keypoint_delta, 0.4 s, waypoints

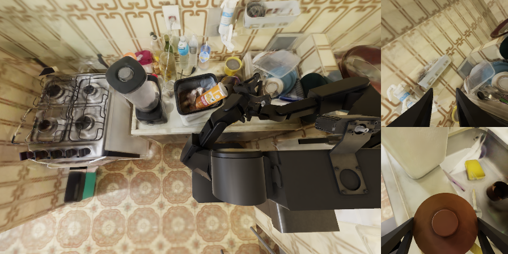R 284 715 278, -64 70 31, 44 1 90, 80. L 270 431 298, 64 -14 75, 62 67 -41, 31. Camera 822, 0 97 24, 100 0 0

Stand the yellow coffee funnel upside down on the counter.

R497517501509501519494500485 L500500500502503498497497502
